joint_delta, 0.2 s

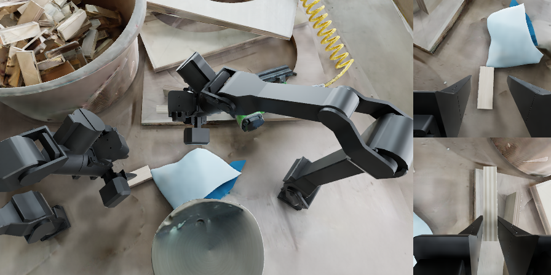R joints -3 83 47 -20 -3 -42, 239 -47 92, 34 44 -83, 94 -10 33, 14. L joints 8 52 31 -39 10 8, 100 103 97, 12 -51 -85, -93 -36 8, 52. Camera -105 -52 715, 38 -6 -92, -12 -99 2

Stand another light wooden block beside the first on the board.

R488521521480483519486 L498489489494494508500
